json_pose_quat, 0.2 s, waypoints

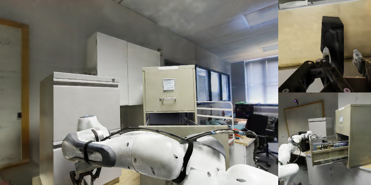R 734 333 118, 16 -2 -99, 8 100 0, 48. Camera 46 515 552, 80 -60 3, -60 -80 -3
{"arm": {"position": [0.734, 0.333, 0.118], "rotation": [0.082, 0.042, 0.996, -0.005], "gripper": 0.048}}

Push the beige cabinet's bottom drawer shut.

{"arm": {"position": [0.733, 0.334, 0.119], "rotation": [0.080, 0.042, 0.996, -0.005]}}
